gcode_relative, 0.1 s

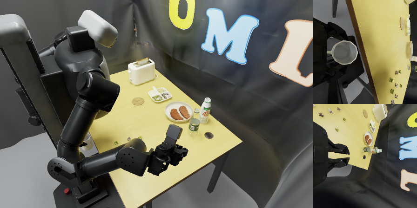R 269 -447 240, 75 29 -60, 39 -92 3, 11. L -76 138 -87, 66 -24 -71, -34 -94 1, 80. Camera -121 -832 962, 41 64 -65, 85 -53 0

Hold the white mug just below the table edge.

T1 G91 G1 X1.3 Y0.1 Z1.0 A0.1 B-0.3 C-0.1 S10.9
T2 G91 G1 X1.7 Y-1.3 Z0.1 A0.0 B0.0 C0.0 S38.5
